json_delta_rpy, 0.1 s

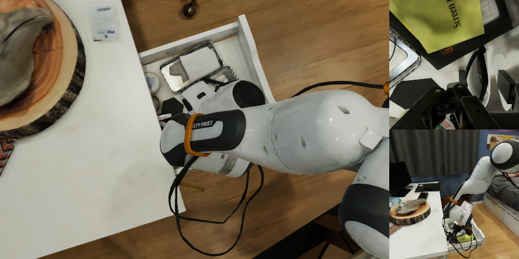R 516 271 -114, 6 40 -91, -79 58 21, 41. Camera 426 294 1004, 9 -5 -99, -51 -86 0

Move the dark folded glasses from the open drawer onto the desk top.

{"arm": {"rotation": {"roll": 0.0, "pitch": 0.3, "yaw": 0.0}, "grip": 0.02}}
